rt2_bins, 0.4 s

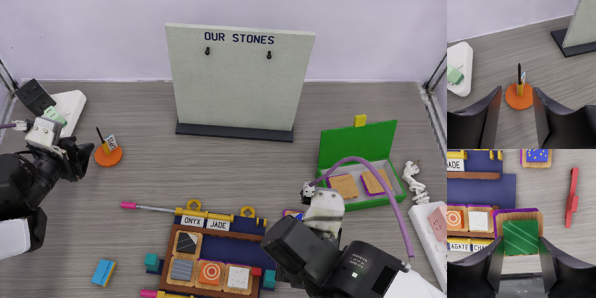R 209 -134 150, 59 -1 -81, -11 -99 -6, 40. L 468 299 140, 93 -34 -11, -35 -94 -1, 35. Camera -11 2 861, 54 -1 -84, -1 -100 1

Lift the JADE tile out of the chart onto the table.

0 101 128 100 127 129 129 255 128 128 128 128 128 128 150
